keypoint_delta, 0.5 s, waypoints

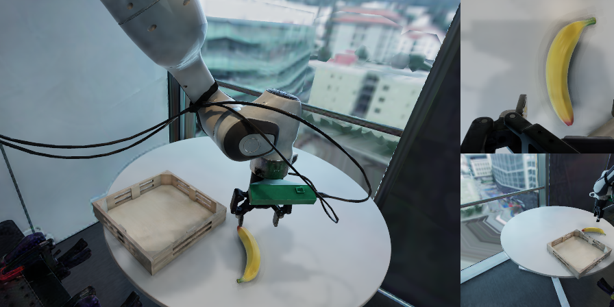R 113 467 494, 0 100 0, -99 0 -11, 84. Camera 587, 4 47 88, 100 -9 0

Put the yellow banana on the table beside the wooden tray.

R500502500495500500504500500
